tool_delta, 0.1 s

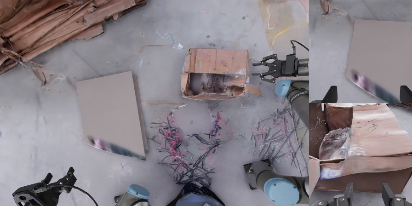R 405 1008 162, -86 51 6, 8 1 100, 45. L -421 693 -263, -11 89 44, 96 -2 28, 88. Camera 1110, -10 100 -1, 100 10 0

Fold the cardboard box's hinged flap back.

R502499515502506499459
